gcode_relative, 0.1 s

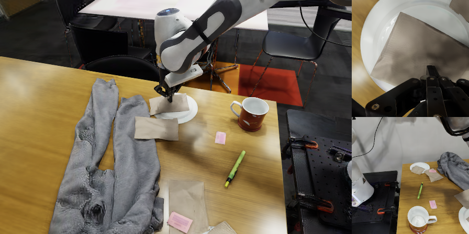R 662 -215 36, 0 0 -100, 67 74 0, 0. Camera 475 416 605, 17 -68 -72, -97 -24 0

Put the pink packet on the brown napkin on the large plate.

G91 G1 X0.1 Y0.2 Z2.9 A0.0 B0.0 C-0.2 S40.0
